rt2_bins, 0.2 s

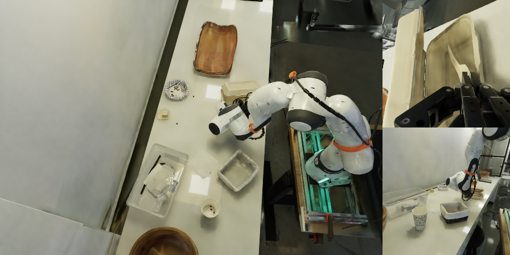R 382 -352 59, -51 -73 -45, -8 57 -82, 6. Camera 626 456 1303, 3 -46 -89, -100 -8 0

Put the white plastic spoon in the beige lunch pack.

0 128 128 128 129 128 128 255
